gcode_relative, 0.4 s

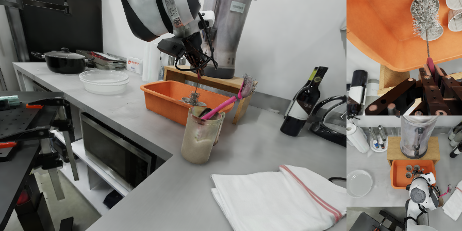R 692 5 209, 60 11 -79, -10 99 7, 9. Camera 318 -512 299, 43 80 -42, 90 -41 14

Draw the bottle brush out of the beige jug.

G91 G1 X-0.9 Y0.3 Z-11.3 A0.3 B-0.4 C0.4 S0.2
